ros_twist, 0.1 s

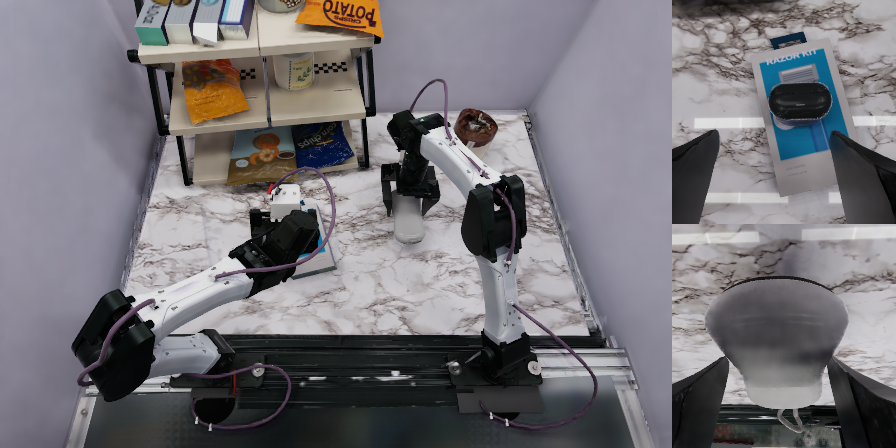R 376 -137 78, 1 1 -100, 2 -100 -1, 81. L 282 155 130, 86 4 -51, 3 -100 -3, 87. Camera -184 54 959, 50 -1 -86, -1 -100 1

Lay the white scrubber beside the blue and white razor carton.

right_twist: {linear: {x: -0.019, y: 0.121, z: -0.016}, angular: {x: 0.00, y: -0.03, z: -0.13}}
right_gripper: {position: 0.040}
left_twist: {linear: {x: -0.010, y: 0.039, z: 0.014}, angular: {x: 0.01, y: 0.07, z: -0.12}}
left_gripper: {position: 0.087}
